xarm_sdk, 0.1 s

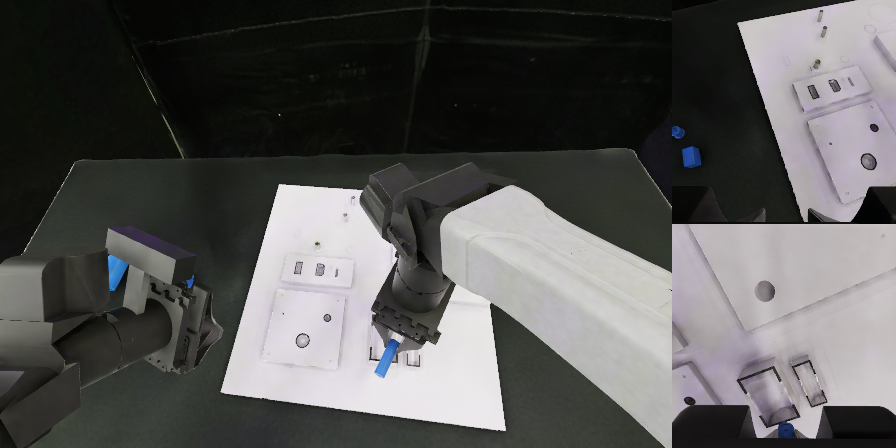R 303 -88 66, 0 0 -100, -57 -82 0, 12. L 340 161 77, 56 -38 -73, -51 -86 6, 36. Camera 182 -21 533, 57 -1 -82, -7 -100 -4
right.set_servo_cartesian([303.4, -88.3, 65.6, -179.8, -0.1, -34.7])
right.set_gripper_position(134)
left.set_servo_cartesian([340.4, 161.1, 76.7, 175.3, -42.8, -27.4])
left.set_gripper_position(417)

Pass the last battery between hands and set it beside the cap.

right.set_servo_cartesian([301.8, -74.4, 72.7, -180.1, 0.3, -37.8])
right.set_gripper_position(0)
left.set_servo_cartesian([331.8, 131.8, 92.9, 175.7, -49.4, -28.9])
left.set_gripper_position(412)
